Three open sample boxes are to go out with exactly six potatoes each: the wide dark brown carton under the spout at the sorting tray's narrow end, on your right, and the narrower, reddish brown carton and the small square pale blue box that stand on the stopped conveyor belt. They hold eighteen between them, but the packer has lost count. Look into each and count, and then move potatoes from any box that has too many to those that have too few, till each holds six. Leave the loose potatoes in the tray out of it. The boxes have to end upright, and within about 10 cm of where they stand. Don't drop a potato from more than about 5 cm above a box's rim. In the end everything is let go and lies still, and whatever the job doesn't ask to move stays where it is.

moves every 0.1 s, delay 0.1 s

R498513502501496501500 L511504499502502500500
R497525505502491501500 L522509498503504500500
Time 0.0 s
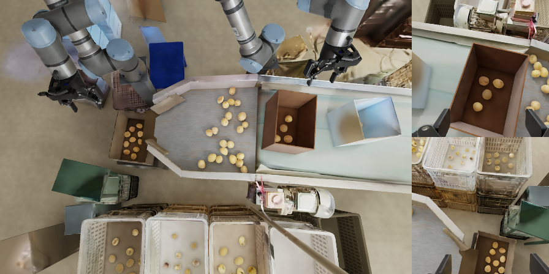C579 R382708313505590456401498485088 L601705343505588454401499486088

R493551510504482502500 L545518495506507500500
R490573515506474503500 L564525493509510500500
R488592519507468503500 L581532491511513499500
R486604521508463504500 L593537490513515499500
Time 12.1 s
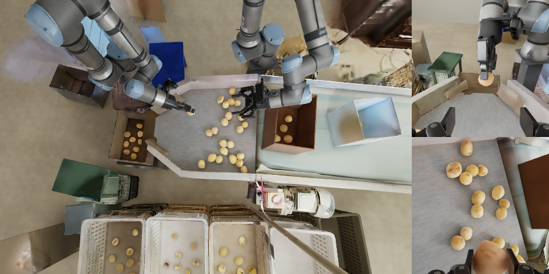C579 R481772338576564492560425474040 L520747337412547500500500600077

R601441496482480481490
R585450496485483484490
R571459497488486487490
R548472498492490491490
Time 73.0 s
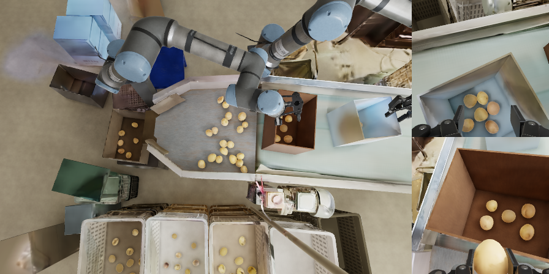C579 R581742330538590521513517402039 L696740322478591464406490532058

R579506500
R553506500
R532506500
R517505500
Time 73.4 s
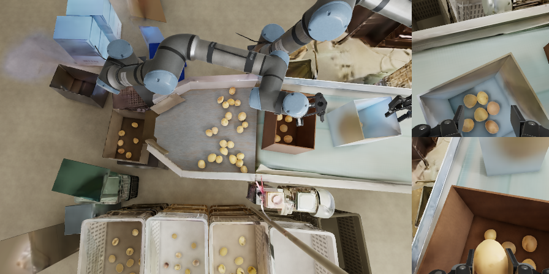C579 R599743330539589522514518403039 L696740322478591464406490532058

R508504500
R504503500
R502502500
R501502500
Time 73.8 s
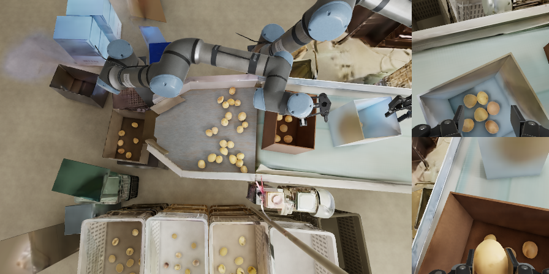C579 R601744330539589523514518403039 L696740322478591464406490532058

hold
hold
hold
hold
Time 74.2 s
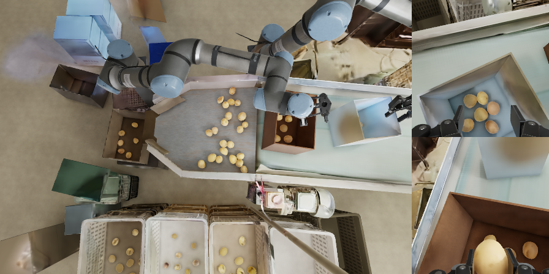C579 R601744330539589523514518403039 L696740322478591464406490532058

hold
R497514500500500502490
R494527500500500505490
R490550500501499509490
R487569500501498513490
R484587500501498517490
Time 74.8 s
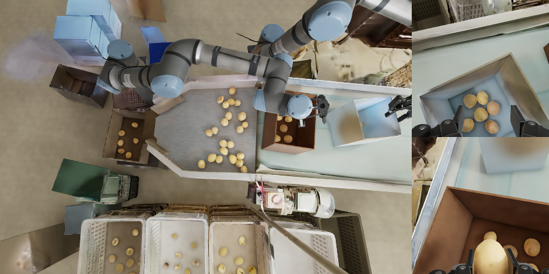C579 R599751331535591523514520403039 L696740322478591464406490532058

R482598501502497519490
R481601501502497520490
R481601501502497520490
R484585501501498516490
